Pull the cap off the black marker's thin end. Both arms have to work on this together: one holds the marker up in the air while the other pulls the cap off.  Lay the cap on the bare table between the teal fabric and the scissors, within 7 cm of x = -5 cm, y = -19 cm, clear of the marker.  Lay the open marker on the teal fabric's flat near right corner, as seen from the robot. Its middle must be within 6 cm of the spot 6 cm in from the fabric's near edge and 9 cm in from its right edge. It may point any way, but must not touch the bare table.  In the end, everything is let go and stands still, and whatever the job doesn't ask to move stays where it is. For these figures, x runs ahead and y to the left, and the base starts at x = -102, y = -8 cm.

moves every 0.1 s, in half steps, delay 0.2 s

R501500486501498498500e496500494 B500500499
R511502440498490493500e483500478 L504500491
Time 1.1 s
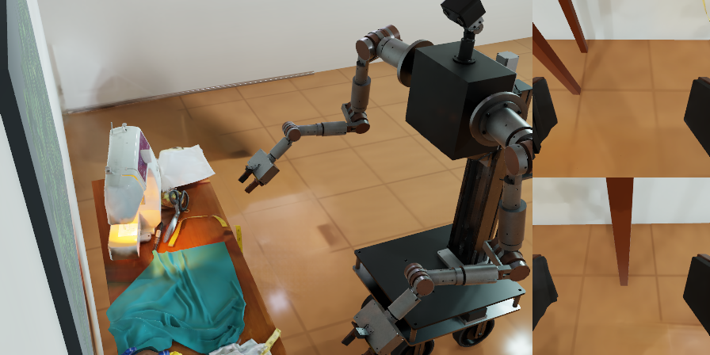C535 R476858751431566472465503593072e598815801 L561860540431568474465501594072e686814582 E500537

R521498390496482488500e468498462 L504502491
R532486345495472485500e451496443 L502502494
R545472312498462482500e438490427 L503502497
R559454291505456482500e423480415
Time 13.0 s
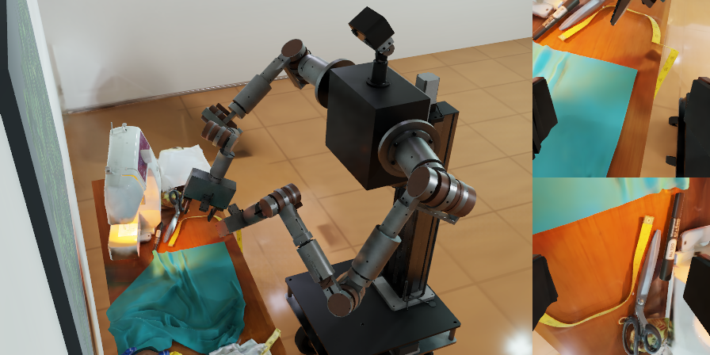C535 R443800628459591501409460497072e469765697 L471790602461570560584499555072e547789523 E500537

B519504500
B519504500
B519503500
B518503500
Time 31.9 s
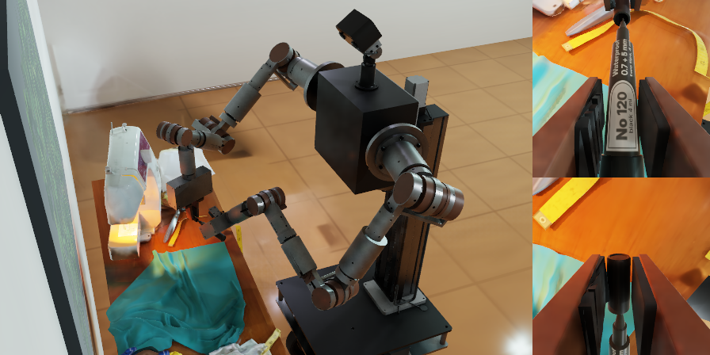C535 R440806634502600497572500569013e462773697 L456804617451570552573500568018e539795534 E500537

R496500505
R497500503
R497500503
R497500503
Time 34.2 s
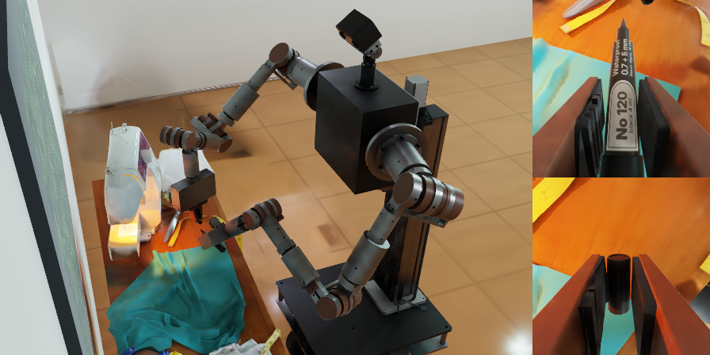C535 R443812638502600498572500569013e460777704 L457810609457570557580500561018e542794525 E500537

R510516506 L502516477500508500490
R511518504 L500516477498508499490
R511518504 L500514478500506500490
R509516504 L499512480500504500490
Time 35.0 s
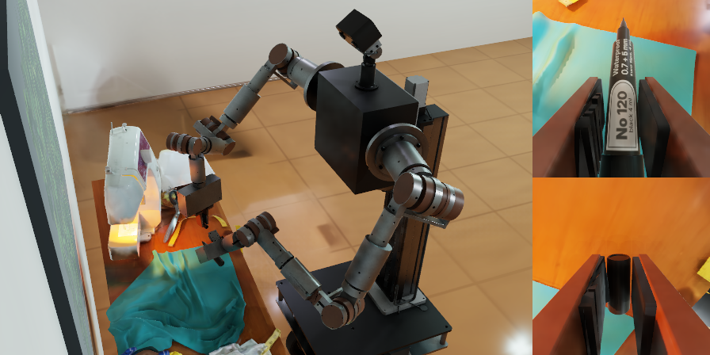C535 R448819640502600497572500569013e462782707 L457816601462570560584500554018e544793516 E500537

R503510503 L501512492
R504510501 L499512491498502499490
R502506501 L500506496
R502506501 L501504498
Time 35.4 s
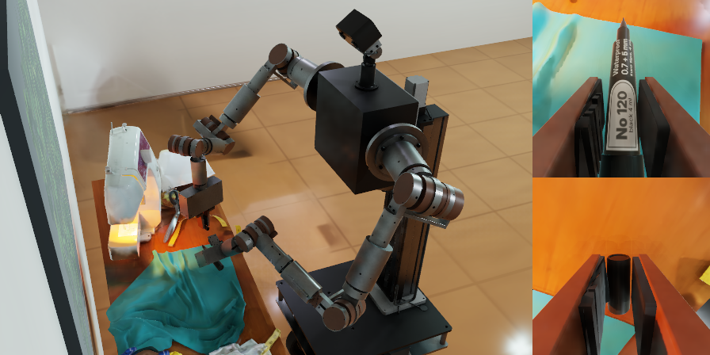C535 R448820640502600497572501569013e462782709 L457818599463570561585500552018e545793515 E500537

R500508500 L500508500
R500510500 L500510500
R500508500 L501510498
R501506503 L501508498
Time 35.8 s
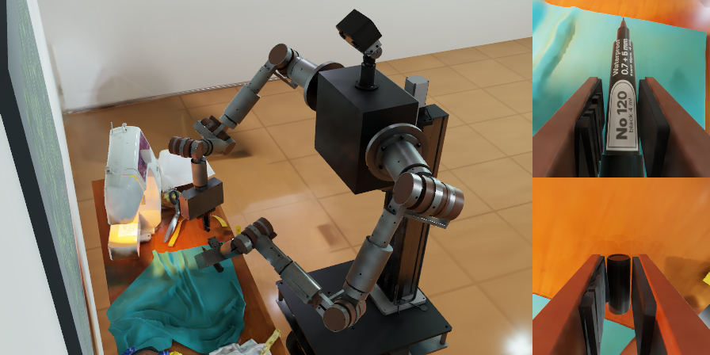C535 R448822640502600497572501569013e462783709 L457819599463570561585500552018e545793515 E500537

R502506501 L500508500
R500508500 L500506500
R500506500 L500506500
R500504500 L500506500
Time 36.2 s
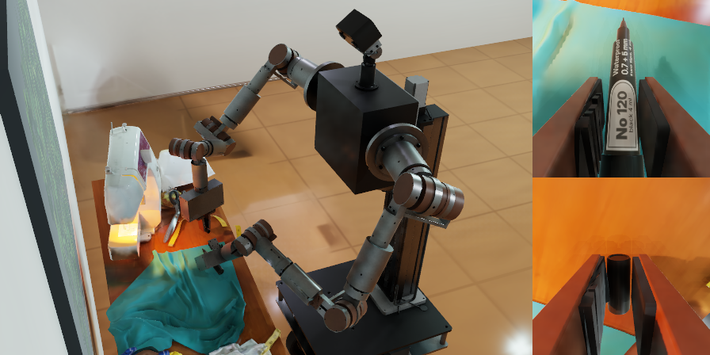C535 R448823640502600497572501569013e463784710 L457821599463570561585500552018e546793515 E500537

R500504500 L501506498
R500506500 L500506500
R500506500 L500506500
R502504501 L500504500
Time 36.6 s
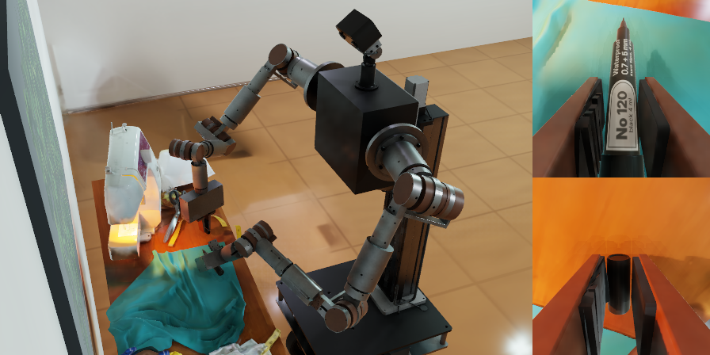C535 R448824640502600497572501569013e463784710 L457822599463570561585500552018e546794515 E500537

R502504501 L500504500
R500506500 L500506500
R500506500 L500506500
R500504500 L500506500
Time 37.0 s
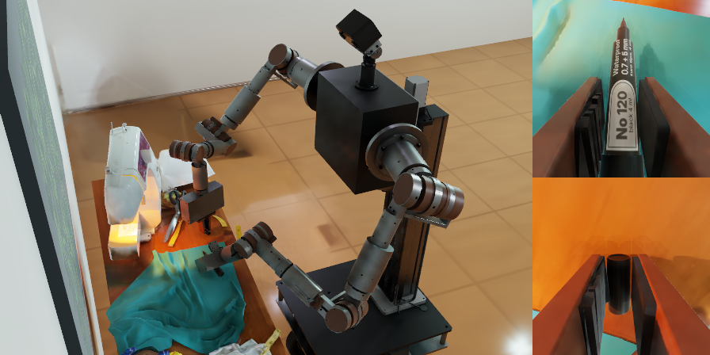C535 R448825640502600497572501569013e463784710 L457823599463570561585500552018e547794515 E500537

hold
hold
hold
hold
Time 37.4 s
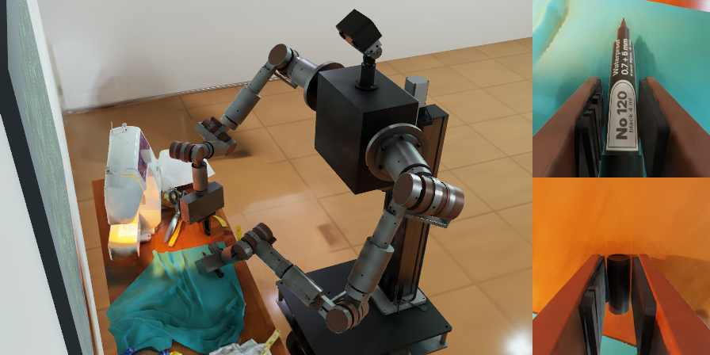C535 R448825640502600497572501569013e463784710 L457824599463571561585500552018e547794515 E500537

R500500500500500500522 L500500500500500500520
R500500500500500500522 L500500500500502500520
R500502500500500500510 L500500500500500500510
hold
hold
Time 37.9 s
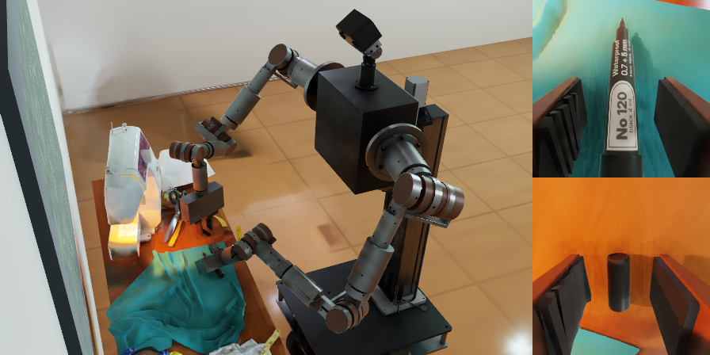C535 R448825640502600497572501569034e463784710 L457824598463571560585500552037e547794515 E500537

hold
R500492500 L501494498
R500484500 L501484496
R500478500 L502478494
R498474499 L503474493
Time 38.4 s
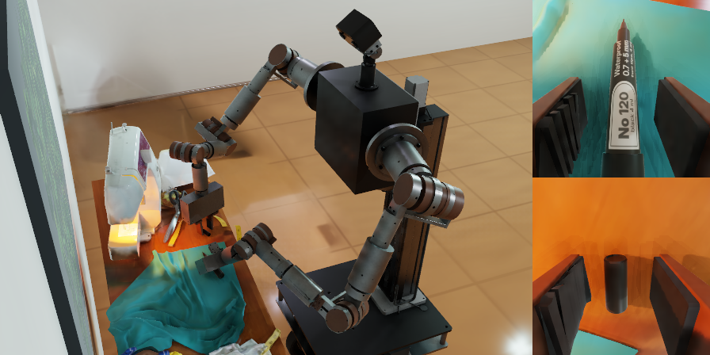C535 R449824641502600498572500569034e463784710 L457822598463571560586500552037e547794514 E500537

R498474499 L503476493
R500474500 L502476494
R501474498 L505474493
R499474497 L505474493
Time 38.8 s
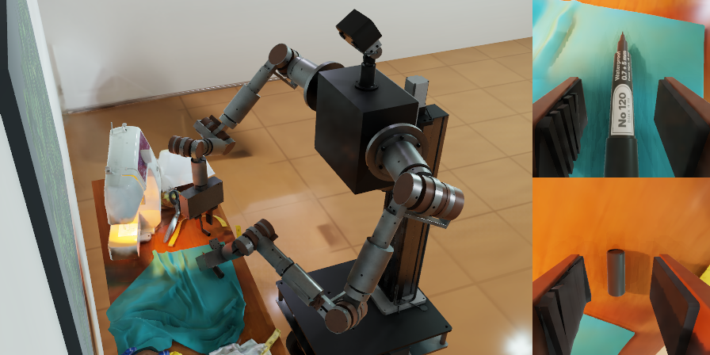C535 R448819641502600498572500569034e461782709 L458817597463571560586500552037e546792513 E500537

R499480497 L501482496
R500480500 L501482496
R500474500 L503476493
R499478497e483482500 L502478494
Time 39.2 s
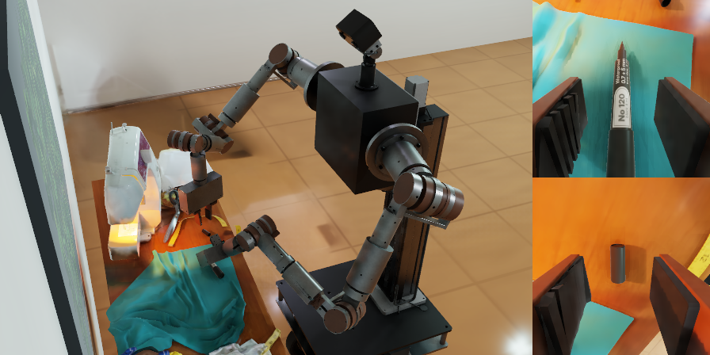C535 R448814641502600499572500569034e460780708 L459813596464571560586500552037e545791511 E500537

R501492498e486488503 L501490498
hold
hold
hold
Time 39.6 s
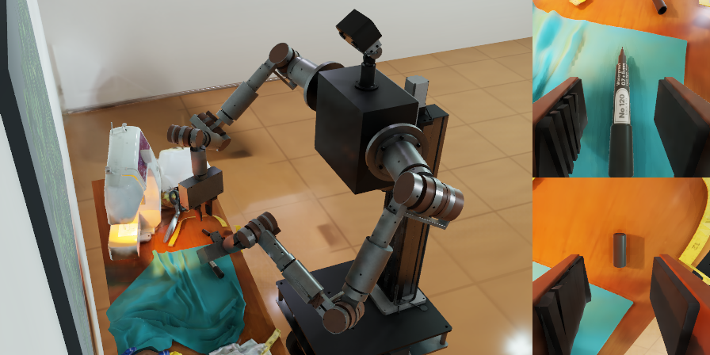C535 R449811640502600497572501569034e458777707 L459810595463571560586500552037e544790511 E500537

hold
hold
hold
hold
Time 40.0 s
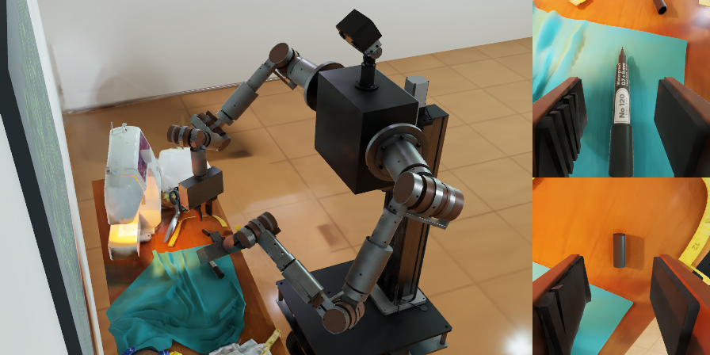C535 R449811640502600497572501569034e458777707 L459810595463571560586500552037e544790511 E500537

hold
hold
hold
hold
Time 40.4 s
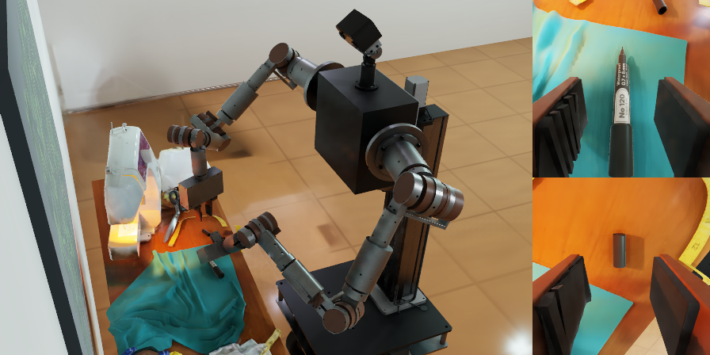C535 R449811640502600497572501569034e458777707 L459810595463571560585500552037e544790511 E500537

hold
hold
hold
hold
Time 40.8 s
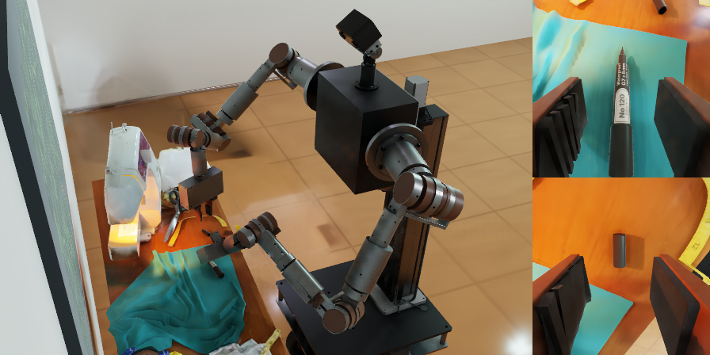C535 R449811640502600497572501569034e458777707 L459810595463571560585500552037e544790511 E500537

done
